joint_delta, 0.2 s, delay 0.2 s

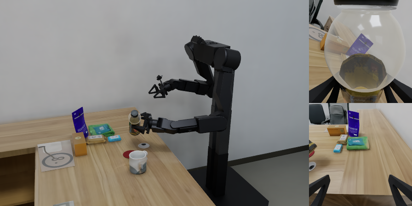R joints 26 6 -3 -130 -7 -1 36, 309 -221 216, 93 3 -36, 2 -100 -1, 99. L joints 14 -12 -14 75 56 -21 -12, 534 115 179, 83 -55 2, -44 -64 63, 66. Camera 970 1697 895, -31 -89 -34, -94 33 0

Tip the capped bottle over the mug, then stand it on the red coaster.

L495495618488741609369459
